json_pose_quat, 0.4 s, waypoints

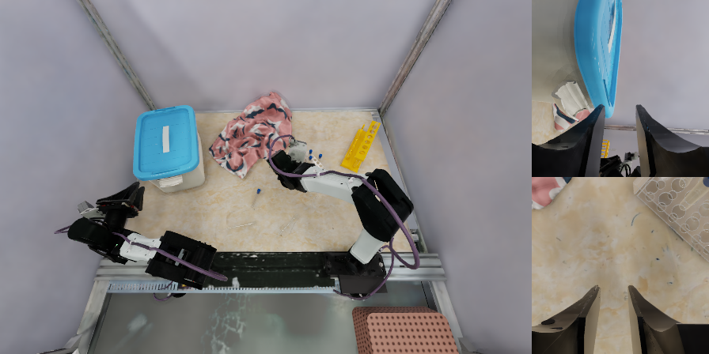R 338 -89 78, 71 -10 -69, -24 -97 -10, 25. L 216 423 215, 100 5 -7, 7 -1 100, 28. Camera -108 -23 859, 48 3 -87, 0 -100 -3
{"right": {"position": [0.338, -0.089, 0.078], "rotation": [0.000, -0.911, 0.130, -0.392], "gripper": 0.025}, "left": {"position": [0.216, 0.423, 0.215], "rotation": [0.469, 0.508, 0.526, 0.496], "gripper": 0.028}}

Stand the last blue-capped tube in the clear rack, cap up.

{"right": {"position": [0.294, -0.017, 0.072], "rotation": [0.014, -0.977, 0.199, -0.073]}, "left": {"rotation": [0.469, 0.508, 0.526, 0.495], "gripper": 0.029}}
